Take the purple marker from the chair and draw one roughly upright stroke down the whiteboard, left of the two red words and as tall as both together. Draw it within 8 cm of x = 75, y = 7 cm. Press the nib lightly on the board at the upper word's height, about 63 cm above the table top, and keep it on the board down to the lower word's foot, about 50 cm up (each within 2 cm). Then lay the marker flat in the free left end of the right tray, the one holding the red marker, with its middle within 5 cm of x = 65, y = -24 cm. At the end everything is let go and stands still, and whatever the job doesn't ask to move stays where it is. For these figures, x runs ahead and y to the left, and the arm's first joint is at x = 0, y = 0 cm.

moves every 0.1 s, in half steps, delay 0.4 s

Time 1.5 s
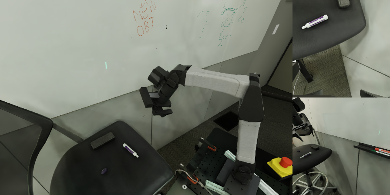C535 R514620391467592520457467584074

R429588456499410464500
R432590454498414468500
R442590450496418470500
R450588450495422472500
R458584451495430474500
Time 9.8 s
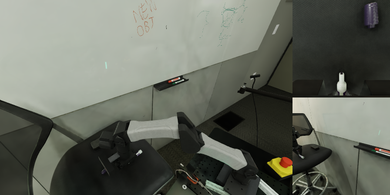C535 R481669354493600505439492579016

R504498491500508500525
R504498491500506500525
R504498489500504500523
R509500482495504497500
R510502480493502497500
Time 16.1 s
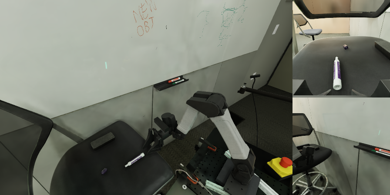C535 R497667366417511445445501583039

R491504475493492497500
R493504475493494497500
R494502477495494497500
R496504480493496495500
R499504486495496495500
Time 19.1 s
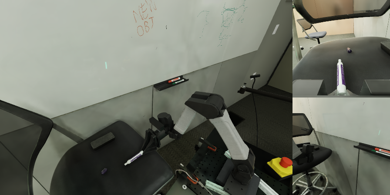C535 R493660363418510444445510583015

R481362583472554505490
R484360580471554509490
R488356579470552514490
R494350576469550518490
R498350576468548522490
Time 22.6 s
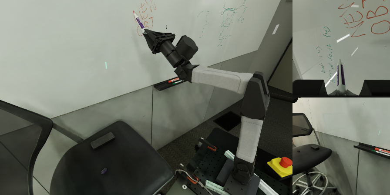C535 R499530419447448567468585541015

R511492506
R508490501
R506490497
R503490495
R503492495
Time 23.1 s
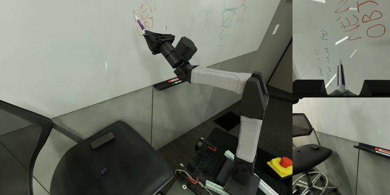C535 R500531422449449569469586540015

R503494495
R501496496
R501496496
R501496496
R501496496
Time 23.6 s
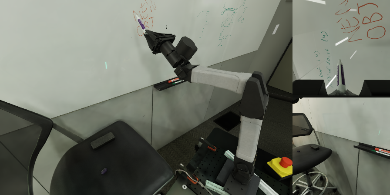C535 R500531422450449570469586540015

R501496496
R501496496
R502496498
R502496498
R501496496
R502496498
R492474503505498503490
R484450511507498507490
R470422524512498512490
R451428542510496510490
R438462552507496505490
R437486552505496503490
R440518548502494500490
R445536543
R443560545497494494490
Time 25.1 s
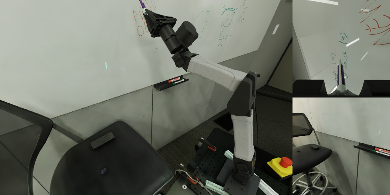C535 R498508424456437563459577549015

R442576547494496491490
R440586550492496487490
R442590549489496486490
R447582542490496488490
R454576537490496488490
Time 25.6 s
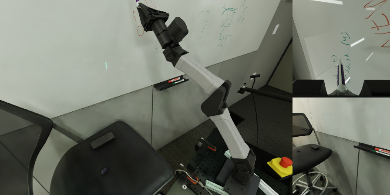C535 R492507429457433561457574551015

R454576537490496488490
R452580539489496486490
R454578539489496486490
R452582539489498486490
R449588542487498486490
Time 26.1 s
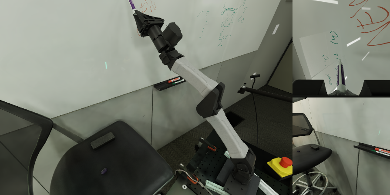C535 R488513433455437563459577548015

R449590544487498484490
R453584541487498486490
R456578537489498486490
R456576537490498488490
R456576537490498488490
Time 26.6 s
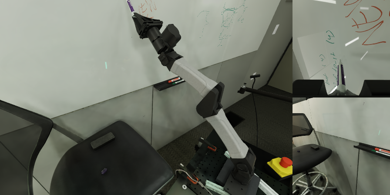C535 R487516434454438564460579547015

R458576536490498488490
R460574534490498488490
R460570534490498488490
R466560527492498489490
R479536516495498495490
R492512503
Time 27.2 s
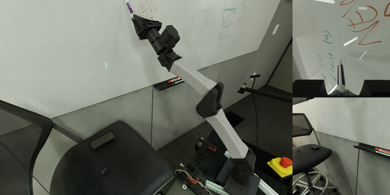C535 R486518435453440565461580546015

R494510503
R494510503
R494510503
R494510503
R494510503
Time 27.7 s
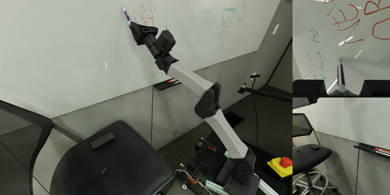C535 R482524438451443566463582543015

R494508503
R496506503
R496506503
R496506503
R499506504
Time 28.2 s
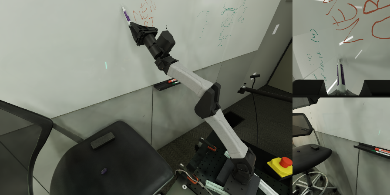C535 R482525438451443566463582543015

R499504504
R498504502
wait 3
R494518509497500496490
R484534515495500493490
R483538515497500494490
R486534515
R488534514502500502490
R490536512505502503490
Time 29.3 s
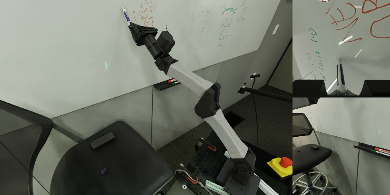C535 R481526438449444566464583542015

R492538512505502505490
R494538511505502505490
R498532509505502507490
R499530506505502507490
R501532506505502507490
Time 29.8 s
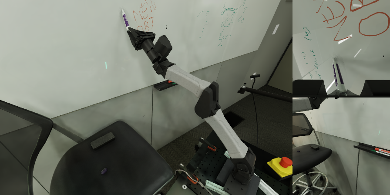C535 R479533440450442564462582544016

R503532504505502507490
R505534503505502507490
R506532501505502507490
R508530499505502507490
R510528498508502509490
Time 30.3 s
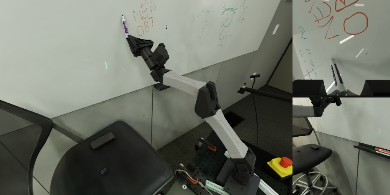C535 R477541441451440563460580546016

R511528496508502509490
R511528496506502509490
R511532496505502507490
R513532495505502507490
R513536494505502505490
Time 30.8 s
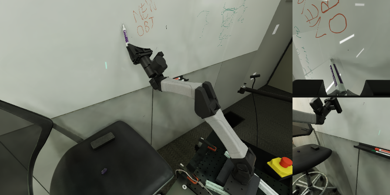C535 R477552442452438562459579547016

R513538494505502505490
R529498478513502514490
R544456465520502523490
R560416450526502528490
R568392441526502530490
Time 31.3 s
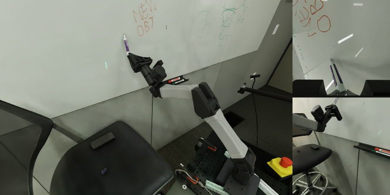C535 R477564441451440563460580546016

R568400441518506521490
R574394437513512516490
R569386444515510517490
R574392448513516514490
R576414447506520509490
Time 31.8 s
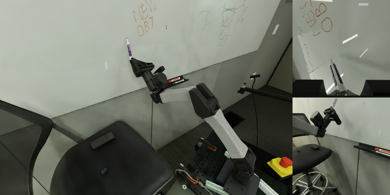C535 R481568438454435560457576549016

R582436450498528502490
R585440452496534499490
R585444464493538497490
R585448474493540495490
R585456488491540496490
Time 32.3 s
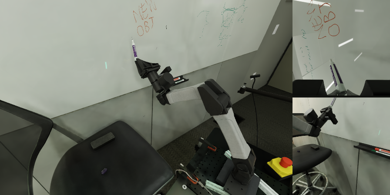C535 R490568433456441568467581549016

R583464497491542494490
R578468504491542494490
R574468507491540494490
R571470509491540494490
R570470514491540496490
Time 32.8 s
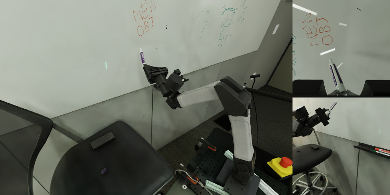C535 R500576432465460585493591540016

R566472518491540496490
R563476523491540496490
R560476528491542494490
R557474532493542495490
R550470540495542497490
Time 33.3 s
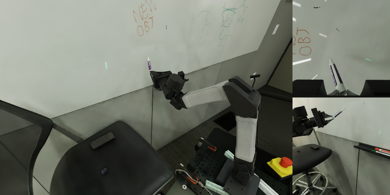C535 R509589437481481596519596522016

R541470547496540499490
R525464538501530504490
R522478541500530502490
R521486549498532500490
R519474545501528504490
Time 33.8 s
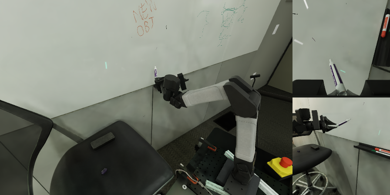C535 R517601442502499600539592500016

R517480548501528504490
R514484552501530504490
R509480551503528508490
R505484548506526509490
R502478542508524511490
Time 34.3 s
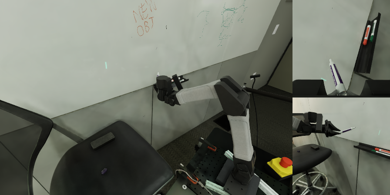C535 R520612448518510598551584482016

R499470541510522512490
R499464537513520514490
R498456533513516516490
R498454531515514516490
R495452529515512517490
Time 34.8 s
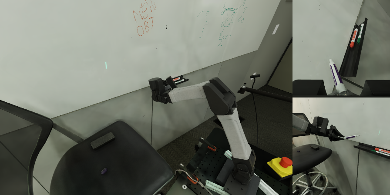C535 R521623454532516593556576468016

R493454530515512517490
R493456528513510516490
R493456528515510517490
R493454528515510517490
R493450526515508517490
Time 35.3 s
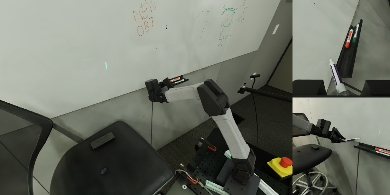C535 R521627457538517591557574463016

R494446523515508517490
R496442521517506517490
R496440521518506519490
R494442521517506517490
R495444519517504517490
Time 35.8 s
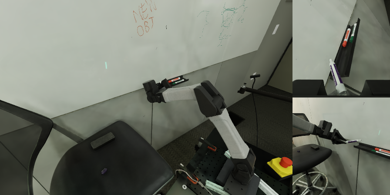C535 R520630458540518590557572460016

R497450517515504516490
R500468510508502509490
R499478504505502505490
R498488500
R498496498
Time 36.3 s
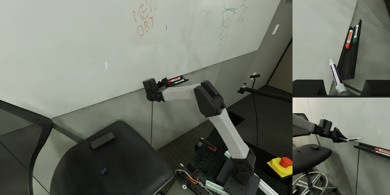C535 R519625460541515590552577463016

hold
hold
hold
R492500514499502508490
R489500527499504514490
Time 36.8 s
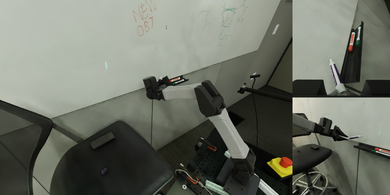C535 R520622461542514590550579464016

R488504545501508528490
R496516556501510536490
R507528558502514544490
R512532553503516548490
R505526536506512542490
R503524526507510537490
R503526518504508532490
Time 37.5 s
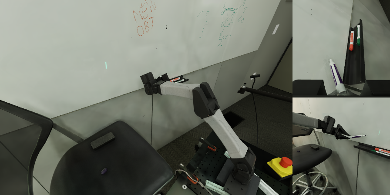C535 R519622467546522586539582459016

R505528515503506526490
R505528515502504520490
R506532511499504514490
R508536509496502511490
R506538509496502511490
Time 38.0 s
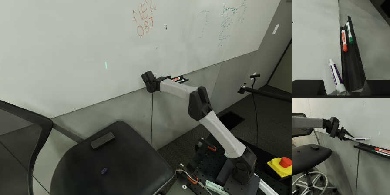C535 R522624472548528583518589459016

R503536508495500507490
R505540505495500505490
R505542503
R504544501494500501490
R506542499491498498490
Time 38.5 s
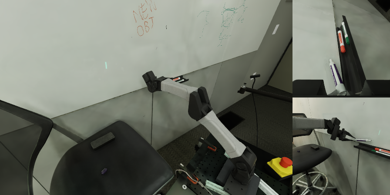C535 R524625474549531582509591460016

R504532499493498497490
R504532499491498498490
R506526499491498498490
R504526499493498497490
R504522499
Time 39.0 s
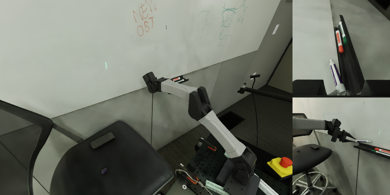C535 R524627474549531582507592461016

R502518498
R500506498
R498494500
R500492500
R500492500
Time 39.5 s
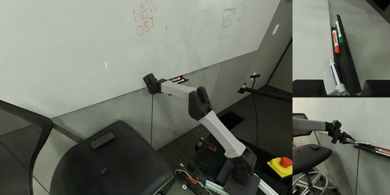C535 R525631474549533581508590458016

R500492500
R500492500
R500492500
R500492500
R500492500
R500492500
R500492500500500502514
R500494500500500502508
R500492500500500502507
R500494500
R498494500
R498492500
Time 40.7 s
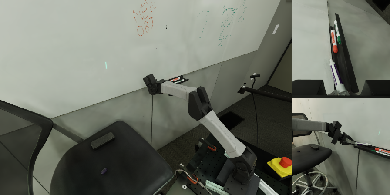C535 R525631474549533581509590458028

R498492500
R498492502
R484490493502498502500
R471492485502494502500
R456494474502492500500
R449494467500490500500
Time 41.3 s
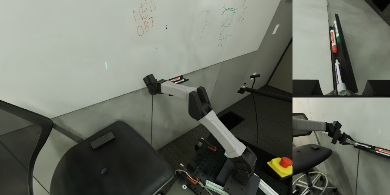C535 R525631474548534581509590457022

R444492462500488500500
R451488464500490500500
R469488475502494502500
R473476473502494502500
R467466465503492504500
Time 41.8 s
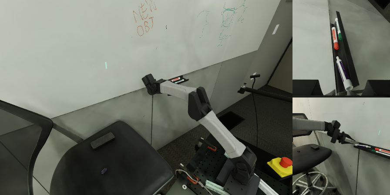C535 R520631471545533583510590458022

R472468469502494502540
R478476471502494502540
R488492482500496500537
R496500489500498498515
R498504490498500498505
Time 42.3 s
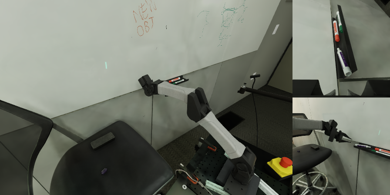C535 R514627467542533585511591459037

R498506490
R498502490
R497500492
R497500494
R497498496
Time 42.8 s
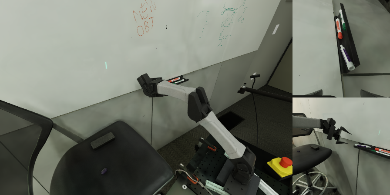C535 R513626466541533585512591459074

hold
hold
hold
hold
hold
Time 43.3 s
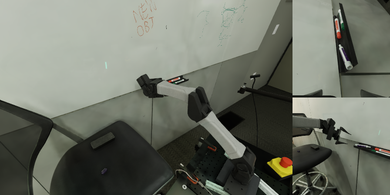C535 R512627465540533585511591459074

hold
hold
hold
hold
hold
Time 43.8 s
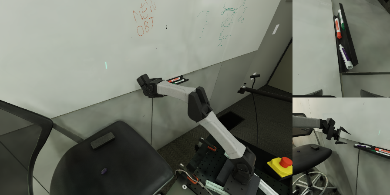C535 R512626465540533585511591459074

hold
hold
hold
hold
hold
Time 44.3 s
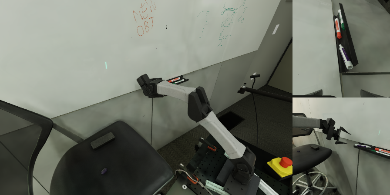C535 R512626465540533585511591459074

hold
hold
